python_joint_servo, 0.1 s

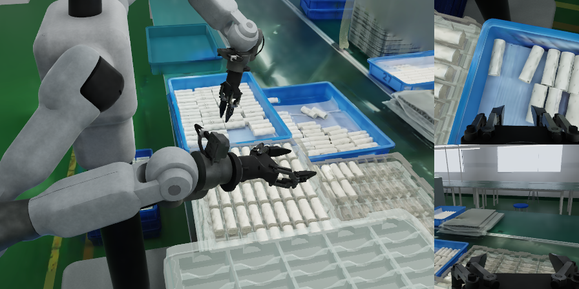R joints 68 -56 -102 137 52 -25 -15, 418 -334 380, 94 25 -23, 26 -97 0, 89. L joints 125 48 -68 -101 -7 -34 52, 376 206 184, -25 -11 -96, -23 97 -6, 41. Camera 85 -1005 926, 18 80 -57, 98 -21 0
right.servo_j([1.182, -0.975, -1.773, 2.396, 0.914, -0.433, -0.270])
right.gripper.move(0.089)
left.servo_j([2.178, 0.842, -1.183, -1.766, -0.117, -0.600, 0.916])
left.gripper.move(0.041)

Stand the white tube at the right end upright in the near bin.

left.servo_j([2.186, 0.875, -1.191, -1.760, -0.101, -0.610, 0.925])
left.gripper.move(0.040)
